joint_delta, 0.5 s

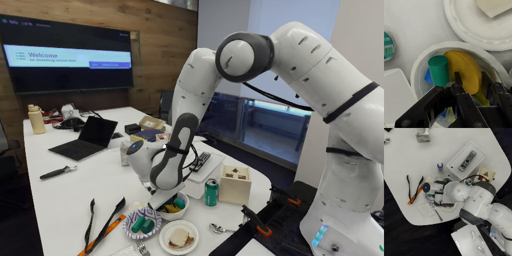R joints 31 51 -3 -108 -27 142 58, 499 202 54, -5 -38 -92, 11 92 -38, 30. Camera -34 567 641, 71 -63 -33, -66 -75 3

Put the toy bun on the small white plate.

R497494504501503493495470
